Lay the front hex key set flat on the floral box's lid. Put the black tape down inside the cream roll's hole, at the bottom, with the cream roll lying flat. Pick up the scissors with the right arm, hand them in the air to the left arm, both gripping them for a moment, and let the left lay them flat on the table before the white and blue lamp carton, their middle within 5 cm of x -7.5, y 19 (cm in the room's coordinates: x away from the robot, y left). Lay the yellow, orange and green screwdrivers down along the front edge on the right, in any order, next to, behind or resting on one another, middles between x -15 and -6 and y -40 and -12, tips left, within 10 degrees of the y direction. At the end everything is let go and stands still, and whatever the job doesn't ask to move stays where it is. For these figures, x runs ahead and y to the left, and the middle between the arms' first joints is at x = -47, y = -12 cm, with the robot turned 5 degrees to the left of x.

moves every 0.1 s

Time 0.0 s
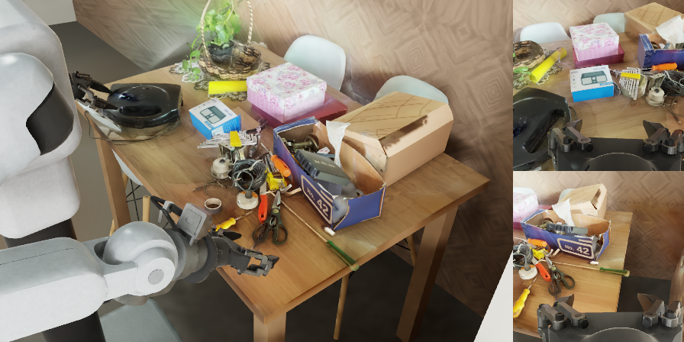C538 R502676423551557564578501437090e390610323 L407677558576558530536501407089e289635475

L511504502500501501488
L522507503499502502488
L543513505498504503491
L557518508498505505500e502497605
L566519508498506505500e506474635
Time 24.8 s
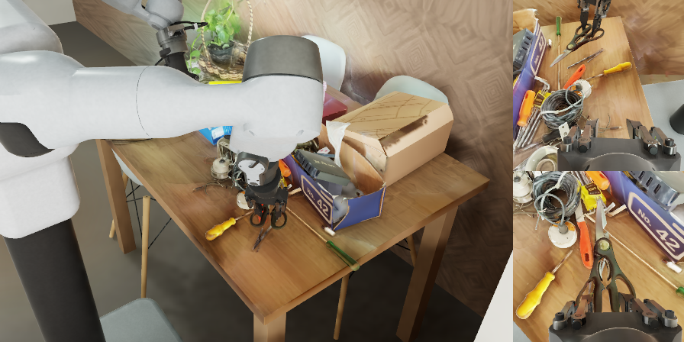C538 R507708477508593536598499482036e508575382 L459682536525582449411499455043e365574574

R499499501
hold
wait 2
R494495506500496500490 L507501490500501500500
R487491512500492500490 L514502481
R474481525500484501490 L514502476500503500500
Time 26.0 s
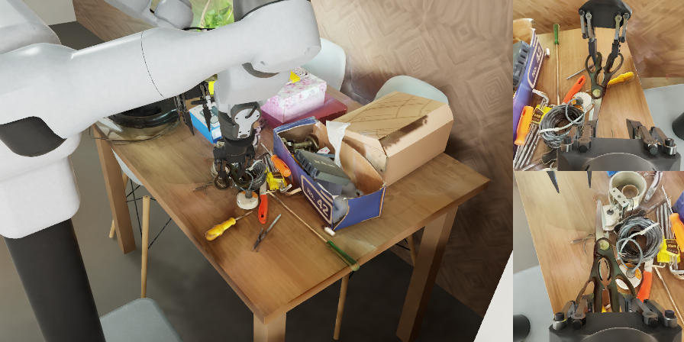C538 R484696498489593534596502528036e507563405 L465682528525582448410500457043e372575574

R475496526499484500490e489483545
R486498516499489498490
R495500506499495499490
R499500503
R501500502
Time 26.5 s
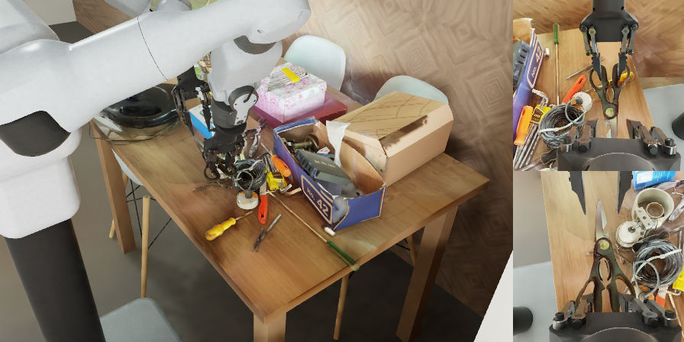C538 R477695505483594531590502543036e504559418 L465683528524582448410500457043e372575574

R500500501
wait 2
L503508496499500502500
L506516491498499503500
L508522489498499504500
L510524489498498505500
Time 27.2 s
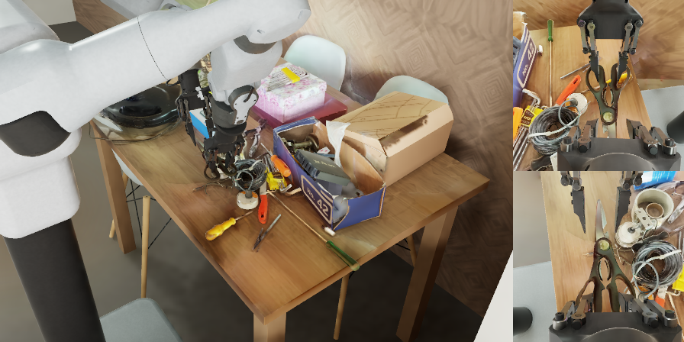C538 R477695506483594531590502543036e504559418 L467689523520582446410494457043e378578573

L509519491498498503500
L506514495e508513499
L504510497
L504509496
L503505499
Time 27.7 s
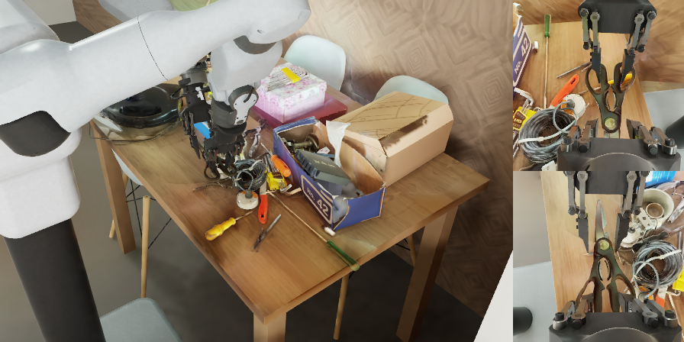C538 R477695506483594531590502543036e504559418 L469695519519581445411491456043e384583572

L502502501
L502500502500500500460
L502500502500500500460
L501499501500500500468
L500499501500500500471
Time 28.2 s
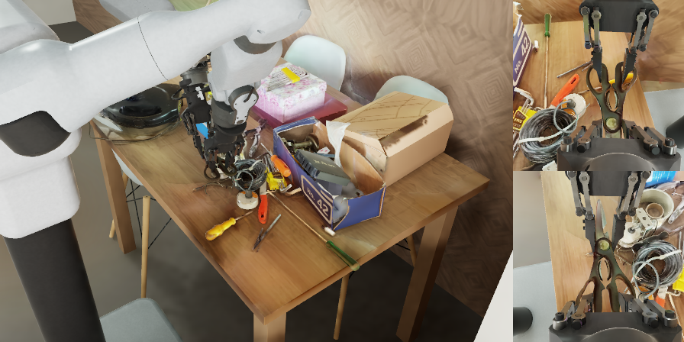C538 R477695506483594531590502543036e504559418 L470696520519581445411491456029e384583572

L500499501500500500471
L500500501500500500471
L500500500
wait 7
R500500500500500500514
R500500500500500500510
R500500500500500500508
hold
hold
hold
hold
R502490496
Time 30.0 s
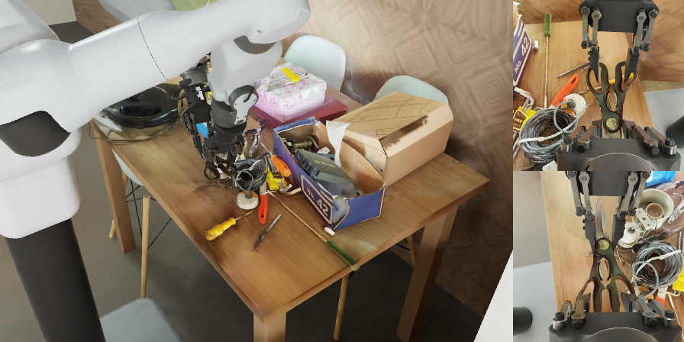C538 R476694505483594531590502543045e503558418 L470696520519581445411491456029e384583572

R504481493
R507477493
R507480494e490476494
R504488496e490479502 L494504509
R504495498 L488508517
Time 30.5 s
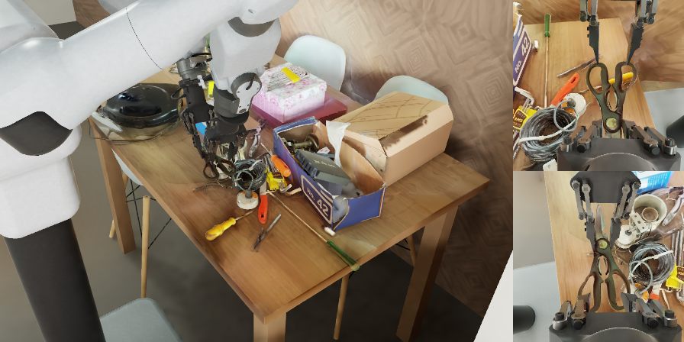C538 R478686503483593531590502543045e501551415 L468696522520581445410492456029e382584573

L475518533501500499490
L466525543502501498490
Re494491507 L460529550e463519506
Re493490508 L461528549501500499490e464522505
L463527550500499498490
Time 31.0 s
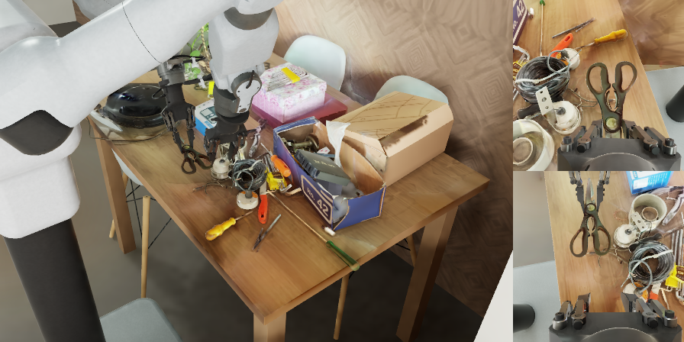C538 R478686503483594531590502543045e499548417 L451708544522581446409496458029e368590575

L463527550501500498490
L467528545
L470528538501500499490e486518499
L482527522e494520499
Re495494506 L493526510
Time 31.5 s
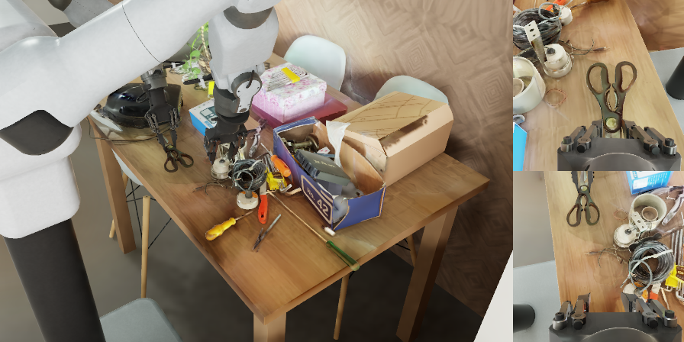C538 R478686503483593531590502543045e499548417 L438721561523582447409499458029e361597575

Re495494506 L501519500
L500515501
L500508501
L500503500
L501500500500500500514
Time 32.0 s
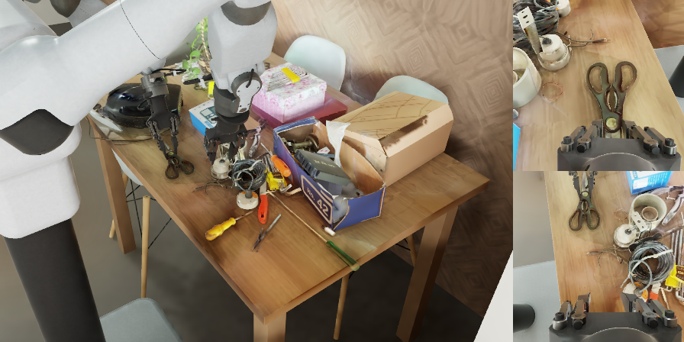C538 R478686503483594531590502543045e498547418 L438726561523582447409499458029e364600575

L501500500500500500513
L501500500500500500511
hold
hold
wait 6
R499504496500506500500 L499491502
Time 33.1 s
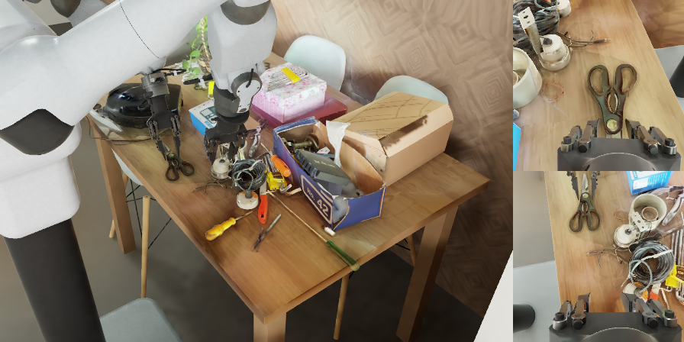C538 R478686503483594531590502543045e498546418 L438726561523582447409499458041e364600575

R498508492501511499500 L498481503
R493515483501519500500 L498464507
R490520477501526501500 L498454507
R487523474502528501500 L499451508
R486523474502528501500 L499453506e472489498
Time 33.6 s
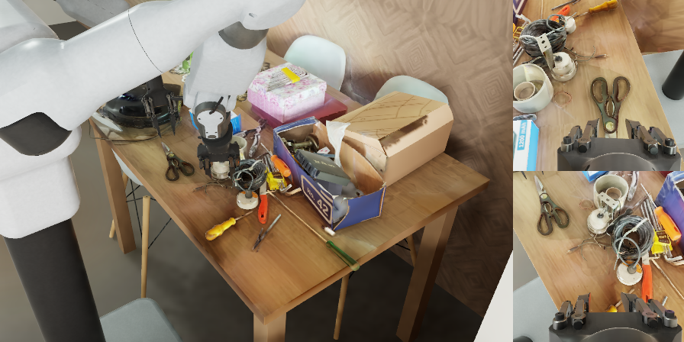C538 R478694495501592539600498501045e502554414 L436707565522582447409498458041e355592575

R485523473501527501500 L499466504e478496498
R486523474501527501500 L502477503
R485524474501527501500e513543501 L500490500
R485524474501528501500e512548504 L501496500
R484523476501526502500
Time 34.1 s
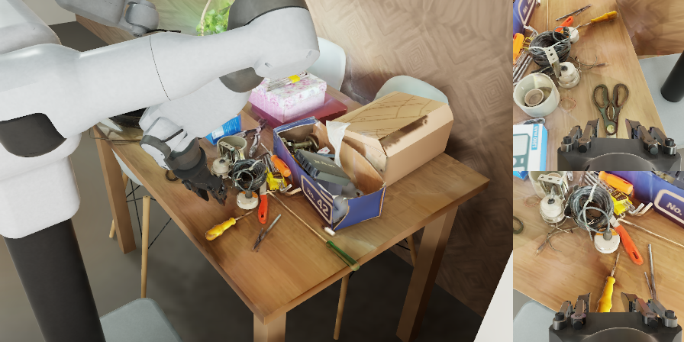C538 R476704484523590536587497451045e508571415 L436699566523582447409499458041e350591575

R485522478501524502500
R488517484501517502500
R488513488500510502500
R494506494500505501500
R495502498
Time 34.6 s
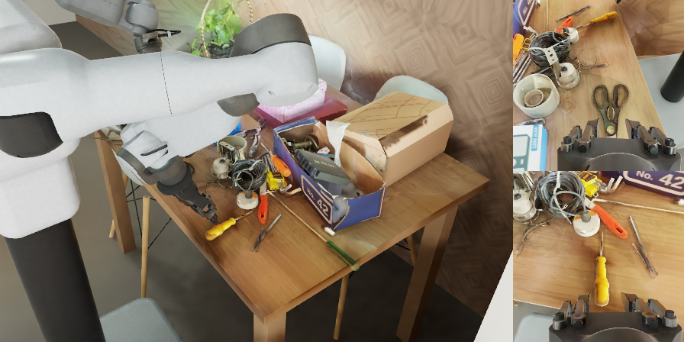C538 R473710478530590531574499432045e509583418 L436699566523582447409499458041e349591575

R497500500
R498500500
R498500500
R498500500
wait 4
R502510502
R504519505
R507528508
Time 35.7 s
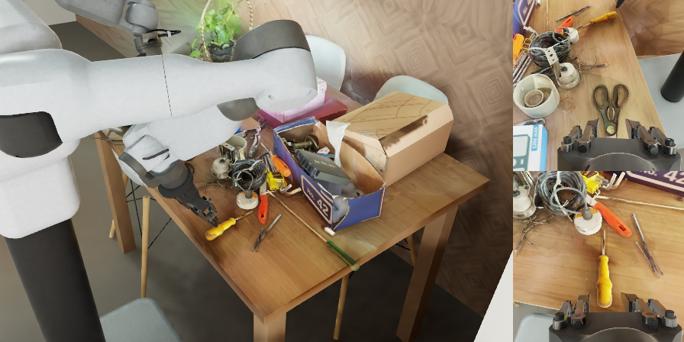C538 R473714480529590532574500432045e509586419 L436699566523582447409499458041e349591575

R508532508
R507527506499500499500
R505519504
R503514504
R504512503e500511500
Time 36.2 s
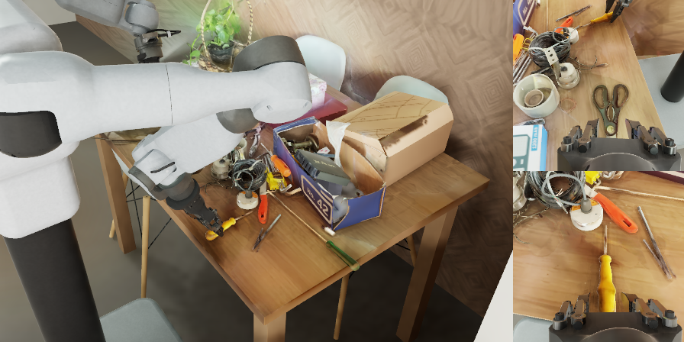C538 R475725482530590531574499432045e508593423 L436699566523582447409499458041e349591575

R503508501e500508498
R502503501
R502500501500500500460
R502500500500500500460
R502500500500501500466
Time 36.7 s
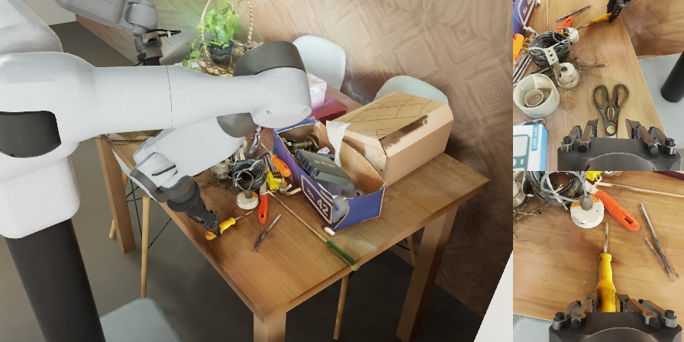C538 R475726483529591531574499433025e508595423 L436699566523582447409499458041e349591575

R502500501500501500475
R502500501500500500475
R501500500500500500475
R501492500
R501484500
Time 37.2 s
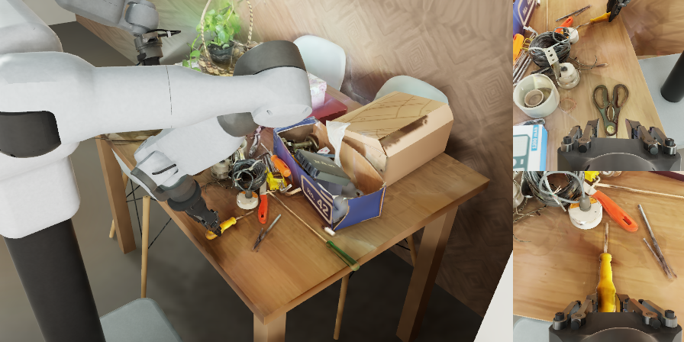C538 R476725482529591530574499432025e508594422 L436699566523582447409499458041e349591575

R500480501
R500481502
R500489501
R501495502
hold
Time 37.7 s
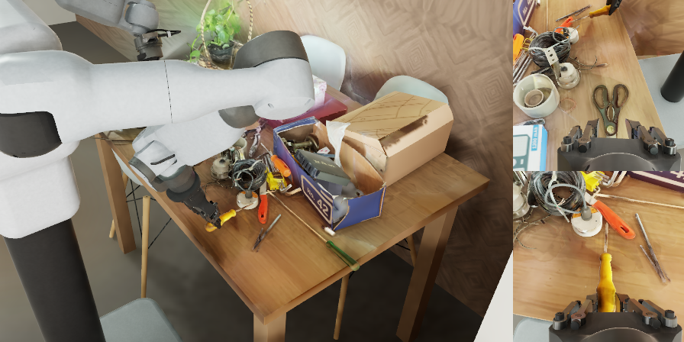C538 R476719483529591531574499432025e509588420 L436699566523582447409499458041e349591575

hold
R501489500500497500490
R503479500500494500490
R507460499501487499490
R510446498501482499490
R514452497501478499490
